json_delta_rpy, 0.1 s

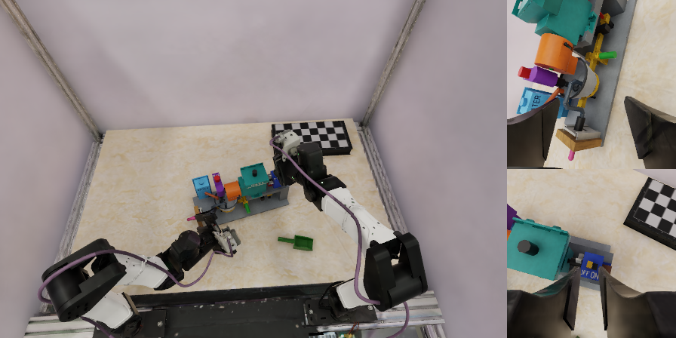R 396 -159 199, 76 42 -50, 48 -88 -1, 27. L 271 34 101, 71 -66 -26, -63 -42 -66, 90. Camera -131 -43 983, 56 -3 -83, -6 -100 0

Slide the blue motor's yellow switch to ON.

{"right": {"grip": 0.29}}
